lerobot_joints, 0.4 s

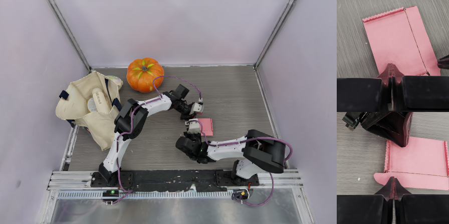R joints 68 85 29 4 58 38, 227 -104 53, 91 -3 -42, 4 -99 16, 0. L joints -42 131 96 -26 49 53, 305 -120 45, -27 -77 -57, -95 33 1, 0. Camera -168 12 962, 50 1 -87, -1 -100 -2
{"right_j1.pos": 67.8, "right_j2.pos": 85.4, "right_j3.pos": 28.6, "right_j4.pos": 4.2, "right_j5.pos": 58.5, "right_j6.pos": 38.4, "right_grip.pos": 0, "left_j1.pos": -41.8, "left_j2.pos": 130.7, "left_j3.pos": 96.4, "left_j4.pos": -26.2, "left_j5.pos": 48.7, "left_j6.pos": 52.9, "left_grip.pos": 0}

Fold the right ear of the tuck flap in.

{"right_j1.pos": 70.4, "right_j2.pos": 92.5, "right_j3.pos": 36.7, "right_j4.pos": -3.7, "right_j5.pos": 64.5, "right_j6.pos": 44.4, "right_grip.pos": 0, "left_j1.pos": -41.8, "left_j2.pos": 130.7, "left_j3.pos": 96.4, "left_j4.pos": -27.0, "left_j5.pos": 47.9, "left_j6.pos": 52.8, "left_grip.pos": 0}
